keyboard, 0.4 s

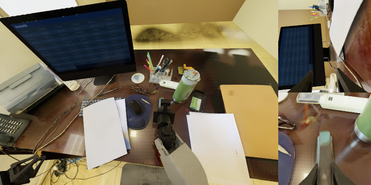R 89 542 213, 10 57 82, 99 0 -12, 21. L -478 476 -27, 66 10 74, -7 99 -7, 35. Camera 586, -7 85 51, 100 8 0

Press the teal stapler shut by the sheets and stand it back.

R> d1 r1 x21
